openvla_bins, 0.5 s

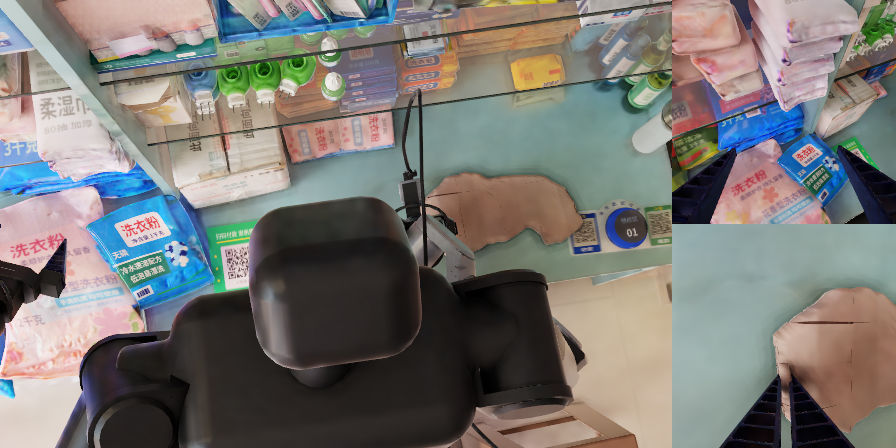R 176 4 1622, 13 -21 97, 97 -20 -17, 10. L -457 18 1247, 21 -70 68, 97 24 -6, 103. Camera 1628, 0 -17 -99

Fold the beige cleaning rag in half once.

129 118 63 149 110 133 0 128 128 128 128 128 128 255
